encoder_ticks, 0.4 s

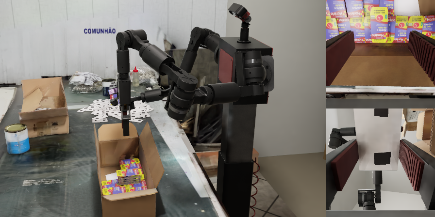R joints -65 98 124 -60 100 96 -6, 523 -5 267, 2 97 25, -7 26 -96, 49. L joints 4 38 -36 -80 -92 109 -58, 515 390 267, 0 0 -100, 8 -100 0, 66. Camera 506 1777 862, -10 -93 -34, -99 10 0
1310,3167,3463,1364,3184,3139,1983,49,2089,2486,1638,1135,999,3288,1385,66

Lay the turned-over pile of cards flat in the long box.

1311,3195,3498,1410,3220,3123,1928,39,2089,2486,1638,1135,999,3288,1385,68
